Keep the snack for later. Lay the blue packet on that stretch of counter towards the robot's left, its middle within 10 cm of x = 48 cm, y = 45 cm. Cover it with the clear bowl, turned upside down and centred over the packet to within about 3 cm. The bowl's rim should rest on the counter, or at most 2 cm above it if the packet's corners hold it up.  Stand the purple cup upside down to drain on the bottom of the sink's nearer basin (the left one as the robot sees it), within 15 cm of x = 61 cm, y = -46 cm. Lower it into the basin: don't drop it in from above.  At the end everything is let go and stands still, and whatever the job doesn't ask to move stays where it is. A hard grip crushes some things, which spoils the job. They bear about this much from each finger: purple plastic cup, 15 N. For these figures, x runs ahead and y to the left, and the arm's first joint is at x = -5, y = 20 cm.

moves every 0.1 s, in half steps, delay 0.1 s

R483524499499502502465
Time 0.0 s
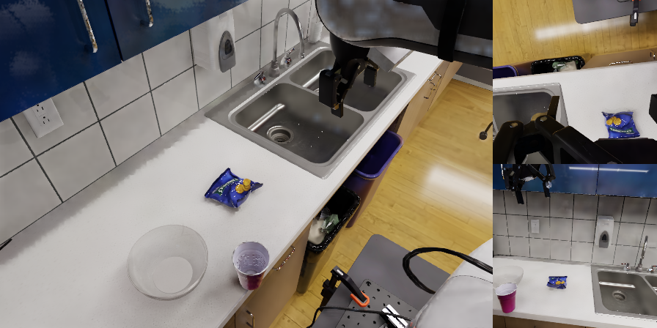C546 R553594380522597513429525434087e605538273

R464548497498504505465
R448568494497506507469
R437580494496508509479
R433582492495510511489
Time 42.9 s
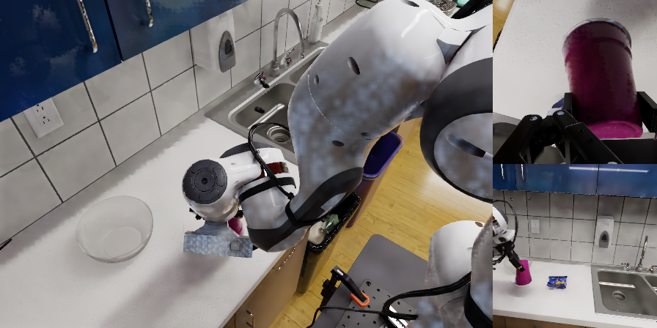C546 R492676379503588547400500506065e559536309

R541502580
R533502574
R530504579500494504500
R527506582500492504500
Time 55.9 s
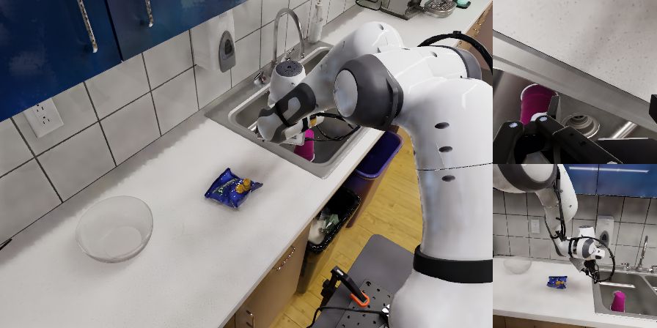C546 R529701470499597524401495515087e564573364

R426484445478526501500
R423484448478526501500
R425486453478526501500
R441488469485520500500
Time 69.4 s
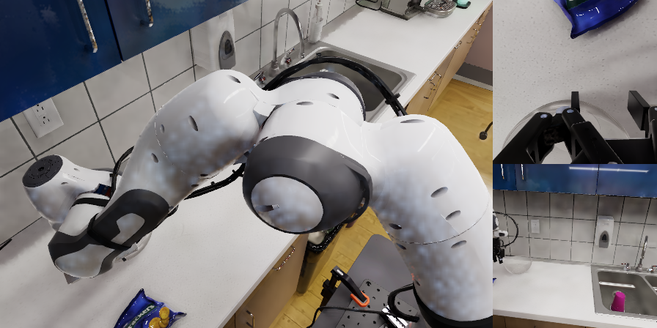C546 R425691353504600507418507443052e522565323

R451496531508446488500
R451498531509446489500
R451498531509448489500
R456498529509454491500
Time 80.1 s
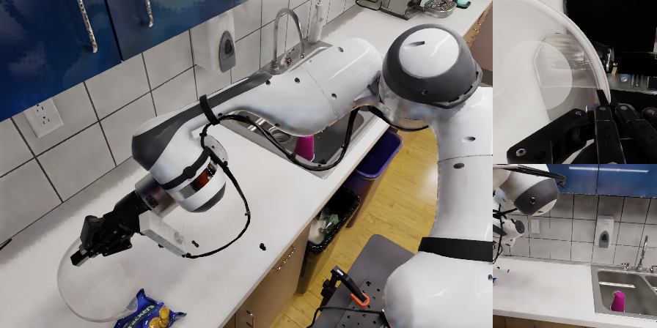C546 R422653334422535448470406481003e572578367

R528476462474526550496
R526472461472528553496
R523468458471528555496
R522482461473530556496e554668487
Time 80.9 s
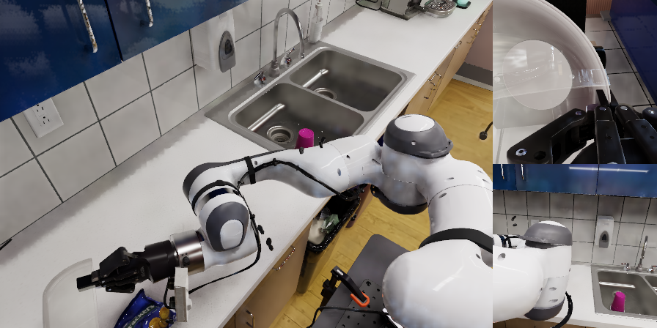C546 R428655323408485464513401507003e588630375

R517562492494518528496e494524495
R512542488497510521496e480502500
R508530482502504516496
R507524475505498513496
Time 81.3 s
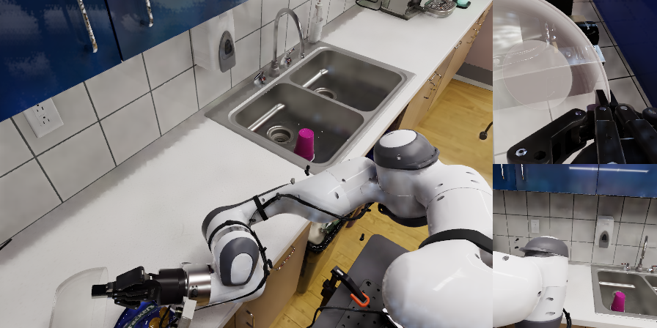C546 R429666325407470480529405510003e588637373

R509518471506496511496e459462513
R509516471506494511496e457452514
R510514467505494509496
R510514467506492505496
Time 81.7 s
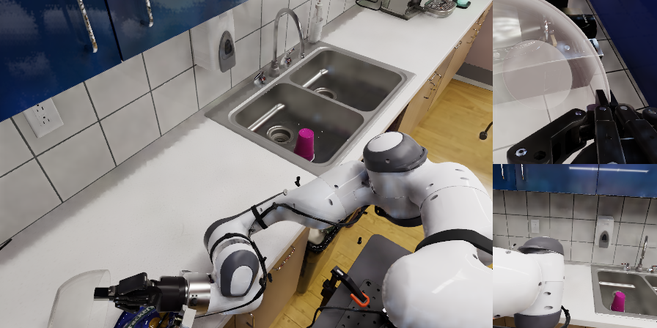C546 R429671326408464484535407510003e585637373

R511510470506492505496e454438515
R515510472506492505496e450432515
R516506470507490503496
R511500470509490500496
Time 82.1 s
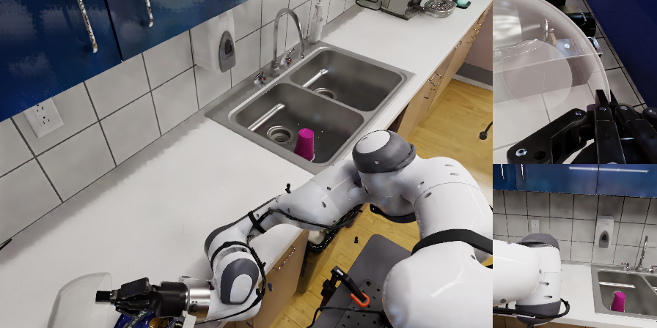C546 R429674326409460485539408510003e580635374

R510492472508490497496e471438511
R512492473506490496496e478444510
R515494472505490498496
R516494470505490498496
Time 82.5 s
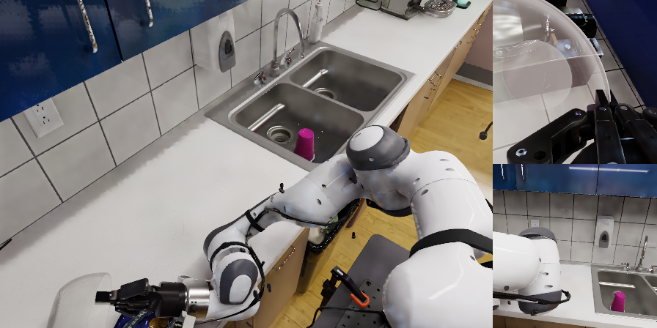C546 R429674325410460484539408509003e577632375

R514494473503492497496
R513494482503494497496
R509494491
R505496498
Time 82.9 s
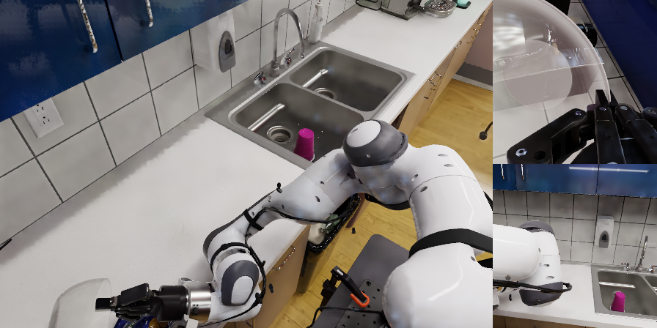C546 R430674322410461480538408509003e575628375

hold
hold
hold
hold
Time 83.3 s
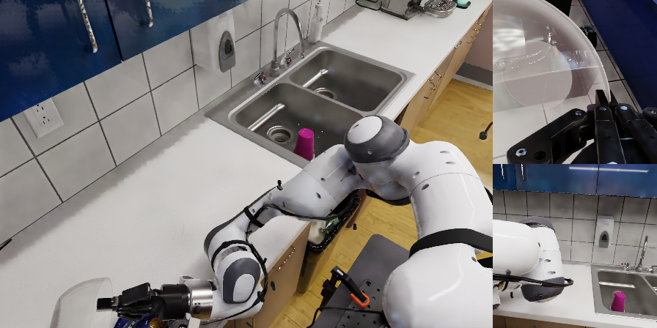C546 R431673322410462479537407508003e575626376

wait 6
R497500503
R498500504
R498500505
R498500505
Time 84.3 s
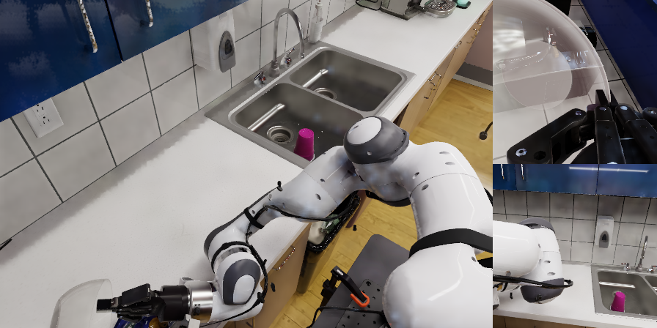C546 R431673321410462480537408508003e575627375

R498500505
hold
hold
hold
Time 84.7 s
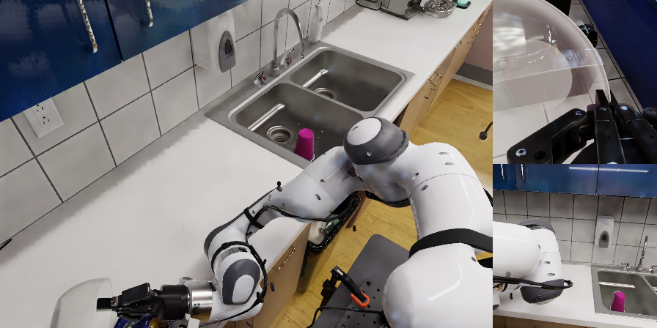C546 R430674322410462480537408508003e575627375

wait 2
R506498501501498492514
R511500500504498482508
R531510505507498470517e510402511
R554522507511498461508e519374511
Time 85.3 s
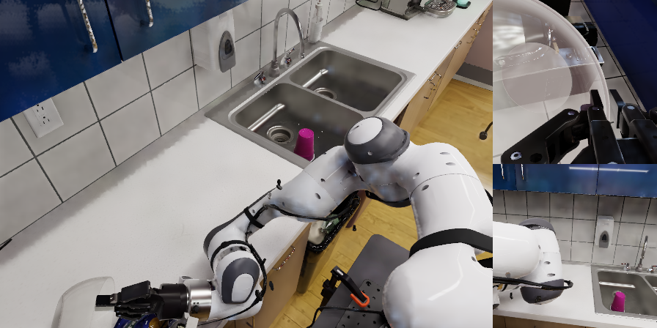C546 R430673323409463481535407510014e576626376

R575532505518496451520
R588538504523494444513
R592542504522492440527
R590538501522492440518
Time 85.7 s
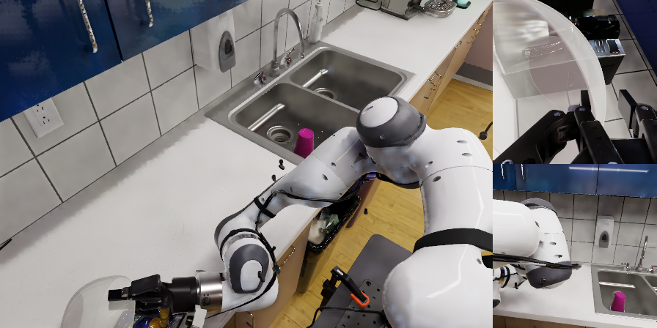C546 R436677326403482482517402508034e579613377

R570528494520492454517
R560526489520490454526
R552530491520492450518
R542526490518492460517e474386469
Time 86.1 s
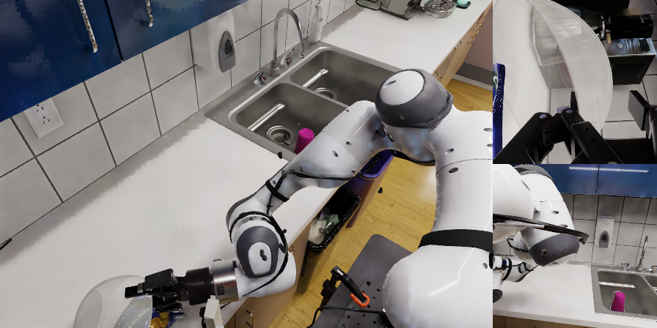C546 R443681327402505481495400503057e582598375

R535524489520492456524
R529530489520492450517
R527532488519492452515
R525528489518490460506
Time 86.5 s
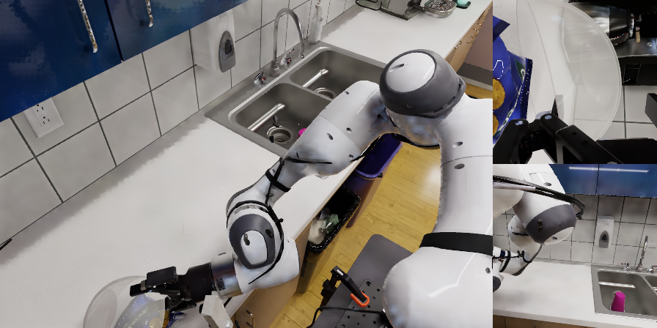C546 R446683327405524481476403500084e579587373

R524528495517490466500
R525530502517492468500
R524530504513494471500
R523524503512494477500
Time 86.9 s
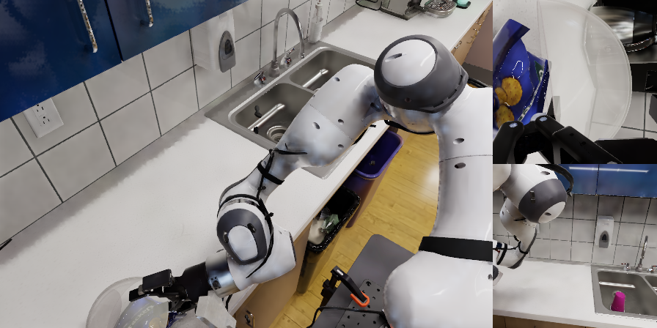C546 R447686326409537480464407495087e573578369

R521520503510496483500e472456470
R521516503508496486500
R521516503508496488500
R521516503508496488500
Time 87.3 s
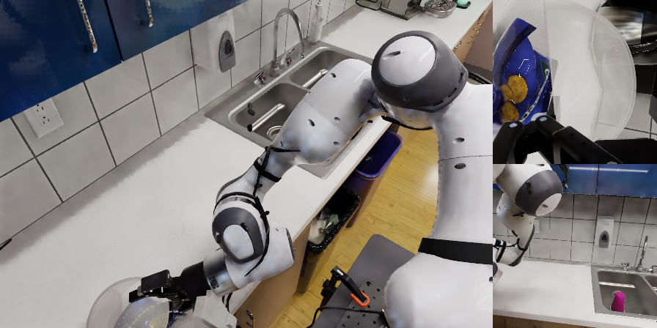C546 R447687326411540480460408494087e571575367

R521516503508496488500
R517512501505498489500
R511506500505498494500
R507502499
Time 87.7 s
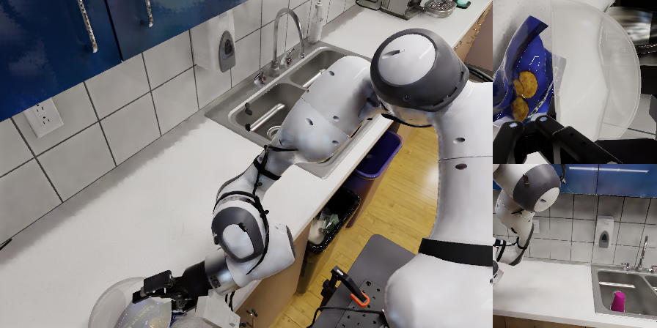C546 R449688327412544481457410491087e570573365

R505502498
R503502497
hold
hold
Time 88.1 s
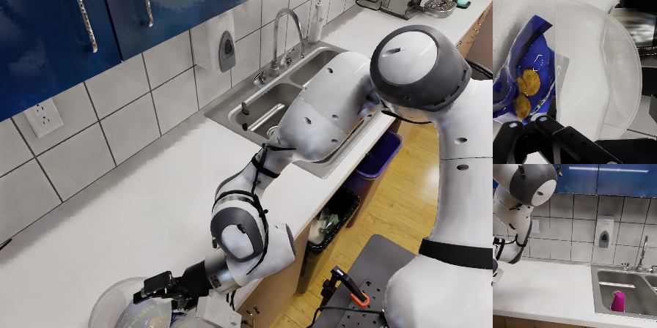C546 R450688327413546481456411489087e568571364

hold
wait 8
R513514501
R528530506
R542544510498500505500
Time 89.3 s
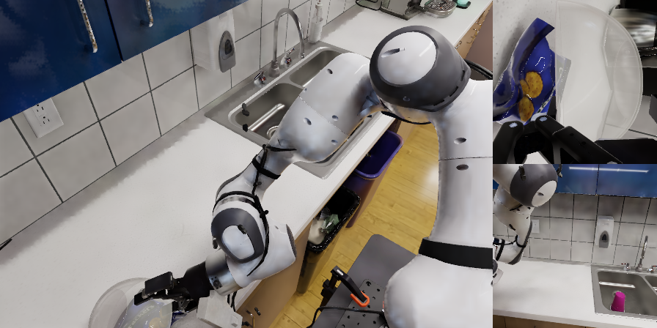C546 R451690326413546481455411490087e569572364

R549550509500498511500
R547548508499498513500e538550532
R543544506498498514500e537548530
R536536503499498513500
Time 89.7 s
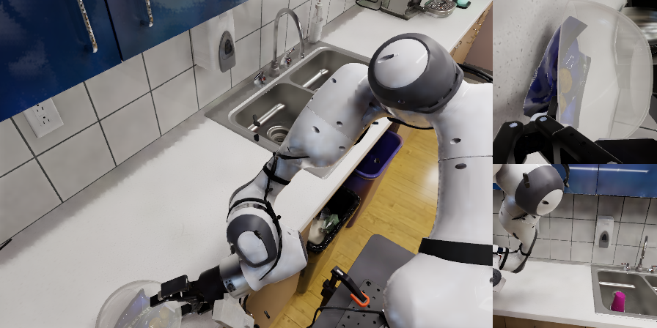C546 R457697328413545481456410492087e572576367

R528530501499498513500
R522522499500498511500
R520518500500498509500
R520510500501496507500
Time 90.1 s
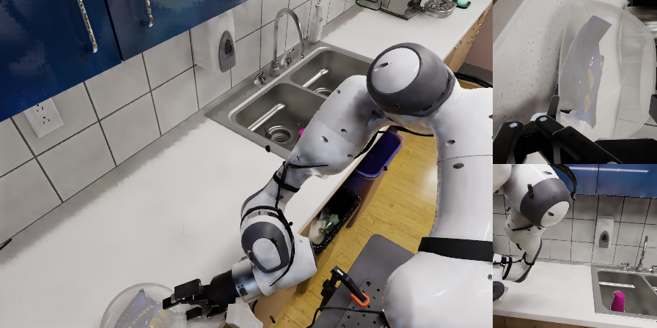C546 R462703329411541481459409493087e575581370

R522504501504496506500
R525494502504496506500
R529488504502498505500
R543484506502498505500
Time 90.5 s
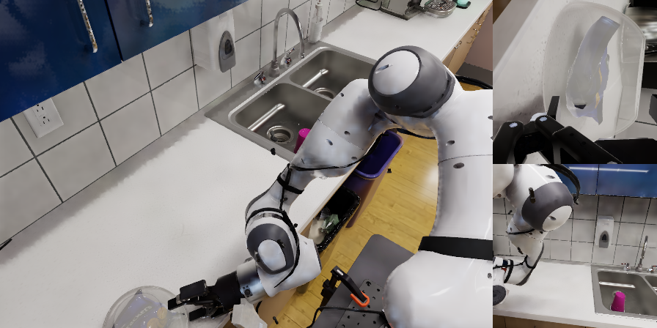C546 R464704329411541480460409493087e577583371

R555480509
R562456512e550436472
R566434514e552408453
R565406511504496502500
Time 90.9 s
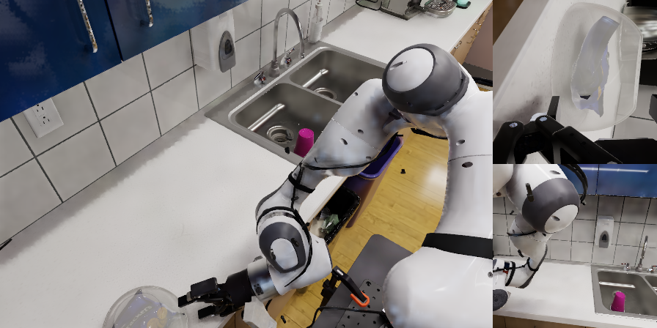C546 R470703331410539481461408494087e584581370

R564386509504494500500
R552410501505492498500
R544446495506492496500
R535478491507492494500
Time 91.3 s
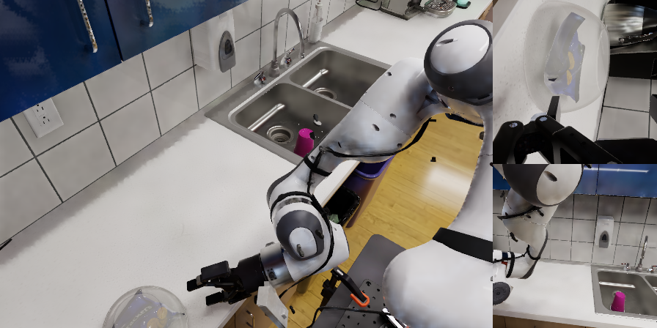C546 R476690334409537482463407495087e592570364

R520490489503492497500
R511490494503494499500
R508490497504494502500
R506492501
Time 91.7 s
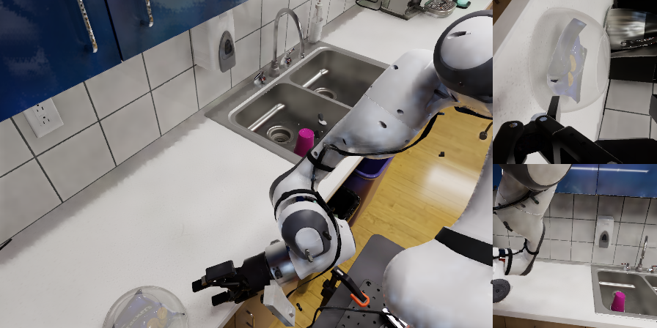C546 R478689333410539480462408493087e592565361

R506494501
R504496502
R502496501
hold
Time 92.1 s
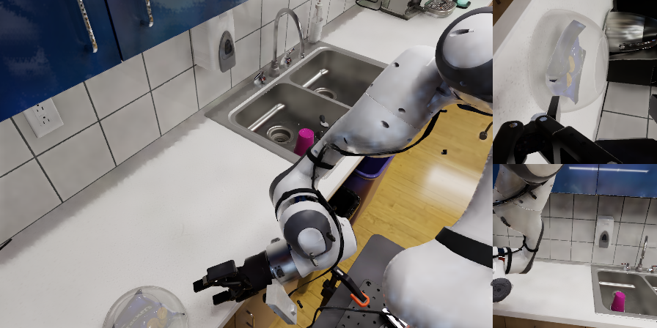C546 R479688332410539479462408491087e591563359

hold
hold
hold
hold
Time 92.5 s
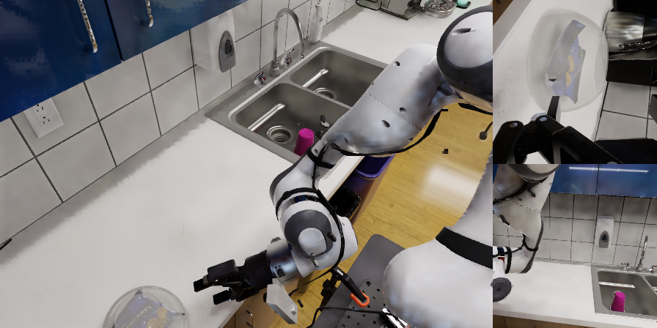C546 R479688333410539479462408491087e591562359

hold
hold
hold
hold
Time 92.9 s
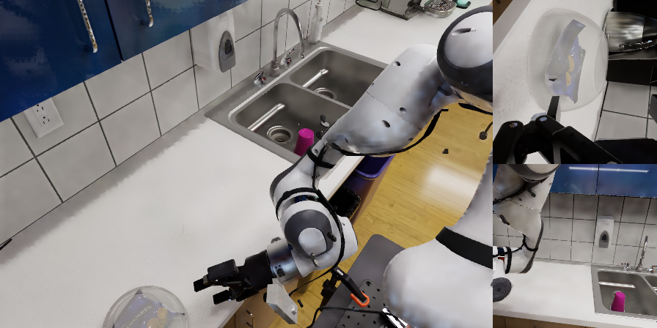C546 R479688333410539480462408491087e591562359

hold
hold
hold
hold
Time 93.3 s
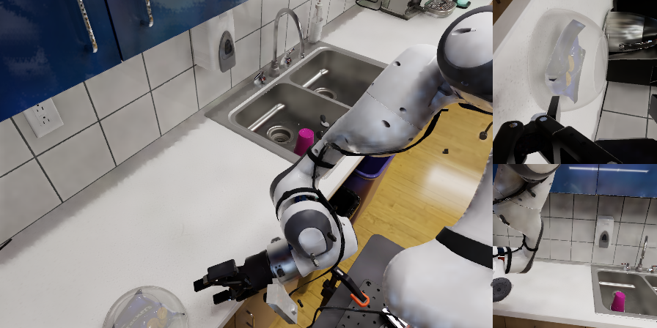C546 R479688333410539480462408491087e591562359

hold
hold
hold
hold
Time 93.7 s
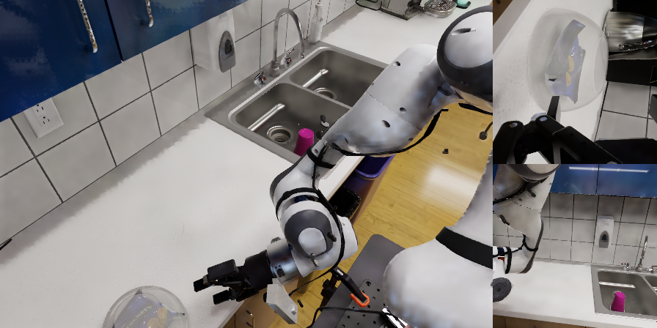C546 R479688333410539479462408491087e591562359

done
